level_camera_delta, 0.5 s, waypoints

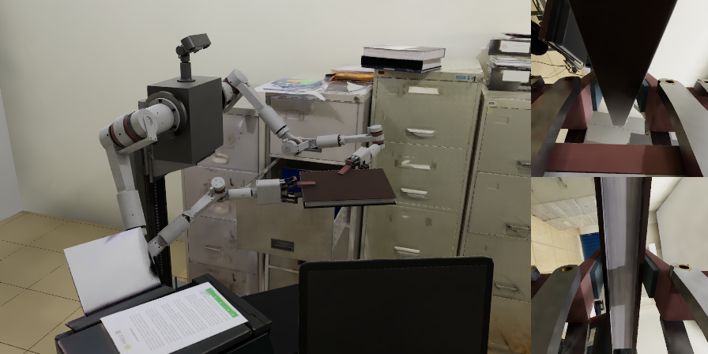R 159 624 1588, 100 -7 4, -6 -99 -13, 30. L 276 609 1665, -59 14 -80, -5 -99 -13, 28. Camera 1007, 0 34 94, 100 0 0

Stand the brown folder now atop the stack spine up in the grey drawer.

R498498501499500500526 L500500500499500499472
